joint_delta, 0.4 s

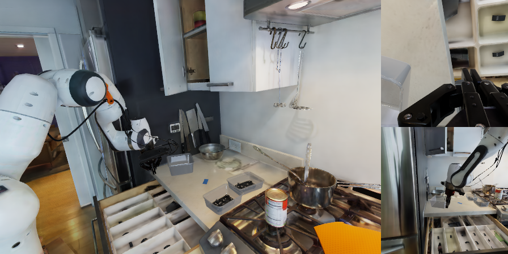R joints 11 31 10 -113 -13 156 -32, 624 237 76, 20 7 -98, -86 49 -14, 6. Camera 6 -579 580, 75 62 -25, 62 -78 -9

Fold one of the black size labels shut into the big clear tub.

R481592477710536460533494
